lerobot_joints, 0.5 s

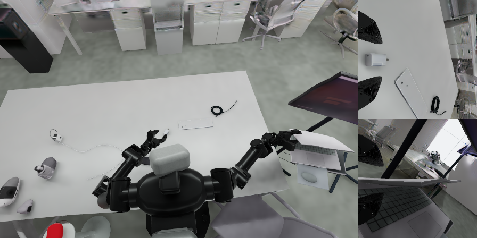R joints -17 -22 -46 -73 -56 -16 -40, 302 -887 249, 7 -96 -27, -62 17 -76, 50. L joints -8 36 -33 -114 36 35 7, 493 61 108, 71 -49 -50, -57 -82 0, 61. Camera -107 -37 1415, 48 -3 -88, -9 -100 -2
{"right_j1.pos": -16.5, "right_j2.pos": -22.4, "right_j3.pos": -46.4, "right_j4.pos": -73.0, "right_j5.pos": -56.3, "right_j6.pos": -15.8, "right_j7.pos": -40.0, "right_grip.pos": 54, "left_j1.pos": -7.7, "left_j2.pos": 35.9, "left_j3.pos": -32.5, "left_j4.pos": -113.9, "left_j5.pos": 35.7, "left_j6.pos": 34.9, "left_j7.pos": 7.1, "left_grip.pos": 67}

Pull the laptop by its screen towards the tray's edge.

{"right_j1.pos": -17.1, "right_j2.pos": -23.8, "right_j3.pos": -47.0, "right_j4.pos": -70.7, "right_j5.pos": -56.9, "right_j6.pos": -15.4, "right_j7.pos": -38.7, "right_grip.pos": 54, "left_j1.pos": -7.7, "left_j2.pos": 35.9, "left_j3.pos": -32.5, "left_j4.pos": -113.9, "left_j5.pos": 35.6, "left_j6.pos": 34.9, "left_j7.pos": 7.1, "left_grip.pos": 67}
